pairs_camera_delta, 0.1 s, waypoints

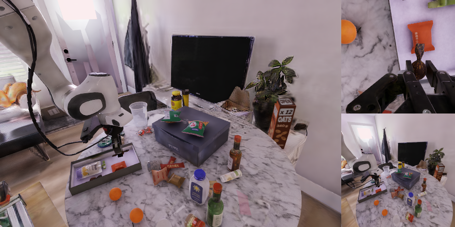R -219 168 721, 5 87 49, -29 -46 84, 24. Camera 588, -6 -88 -47

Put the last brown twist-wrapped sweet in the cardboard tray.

position x=-16 y=+56 z=+37 rotation rx=-1.0 ry=+2.2 rz=+0.3 grip=-24
